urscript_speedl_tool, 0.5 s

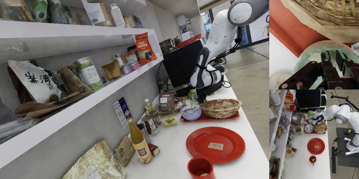R 366 502 965, -13 96 26, -90 0 -44, 18. Camera 548, -8 21 97, 93 36 0

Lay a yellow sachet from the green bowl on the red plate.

speedl(in_tool([-0.001, 0.000, -0.003, 0.00, 0.00, 0.00]), a=5)
rq_move(255)
